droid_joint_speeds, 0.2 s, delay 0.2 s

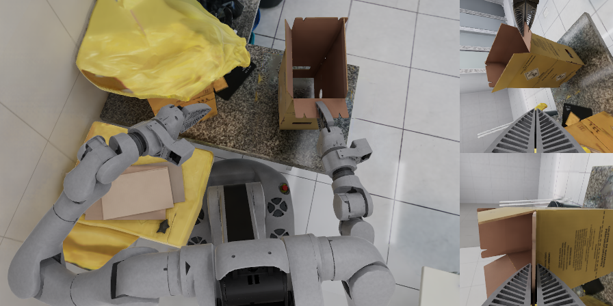R joints -133 -7 14 -158 109 0 -35, 458 -266 404, 97 5 -25, -25 3 -97, 4. L joints 92 63 -27 -153 1 5 -64, 423 70 519, 57 -64 -52, -34 40 -85, 0. Camera -46 30 1442, 34 -1 -94, -9 -100 -2

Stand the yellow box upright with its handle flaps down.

[0.02, -0.01, 0.03, -0.03, 0.03, 0.01, -0.05, 1.00, 0.23, 0.26, -0.20, 0.03, -0.13, 0.00, 0.25, 1.00]
